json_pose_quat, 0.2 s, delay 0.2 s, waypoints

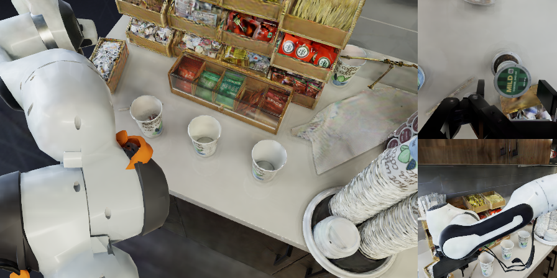R 520 478 120, -1 -2 -100, 5 100 -2, 65. Camera 196 -82 848, 41 22 -88, 46 -89 0
{"arm": {"position": [0.520, 0.478, 0.120], "rotation": [0.007, -0.026, -1.000, 0.010], "gripper": 0.065}}

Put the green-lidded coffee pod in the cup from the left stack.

{"arm": {"position": [0.522, 0.485, 0.088], "rotation": [0.001, -0.034, -0.999, 0.002], "gripper": 0.066}}
